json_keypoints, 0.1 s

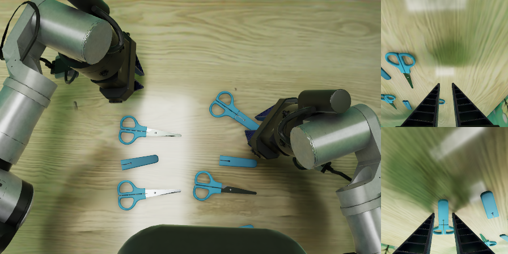R 365 -124 13, 19 28 -94, -82 57 0, 32. L 438 97 55, 0 -26 -97, 100 0 0, 23. Camera 137 -8 1136, 19 1 -98, 3 -100 0
{"right": {"points": [341.3, -157.6, 125.6, 386.1, -138.9, 12.8, 343.1, -109.4, 12.7]}, "left": {"points": [437.5, 128.6, 171.2, 459.5, 97.5, 55.4, 416.4, 97.5, 55.2]}}

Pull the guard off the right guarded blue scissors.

{"right": {"points": [341.3, -157.6, 125.6, 384.3, -137.7, 12.8, 344.9, -110.6, 12.7]}, "left": {"points": [437.5, 128.7, 171.1, 459.1, 97.3, 55.4, 416.9, 97.2, 55.2]}}
